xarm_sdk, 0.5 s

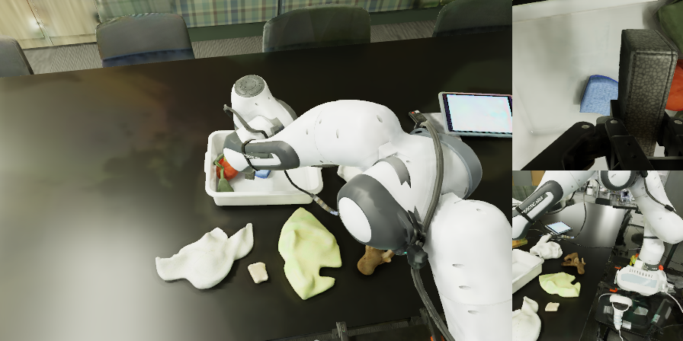R 701 299 174, 21 -4 -98, 23 97 1, 30. Camera -43 373 1073, 61 -7 -79, -11 -99 0
arm.set_servo_cartesian([701.0, 298.6, 174.1, 179.2, 12.3, 166.5])
arm.set_gripper_position(287)

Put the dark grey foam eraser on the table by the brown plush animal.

arm.set_servo_cartesian([659.8, 226.5, 197.5, 180.0, 11.8, 170.5])
arm.set_gripper_position(0)
